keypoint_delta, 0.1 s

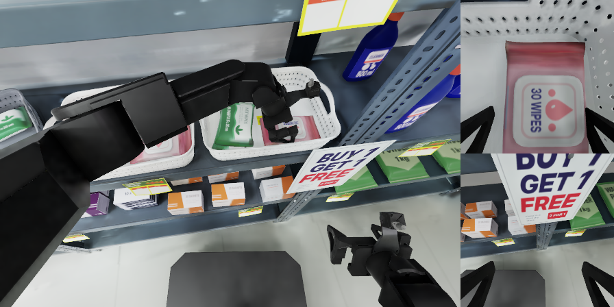R 276 486 82, -1 67 74, 100 0 1, 99. L 151 442 342, 52 85 0, 6 -3 -100, 99. Base. Camera 466, 0 87 50, 100 0 0

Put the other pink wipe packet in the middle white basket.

R500500500500500500500500500 L503501496498503500501496509 B500500500
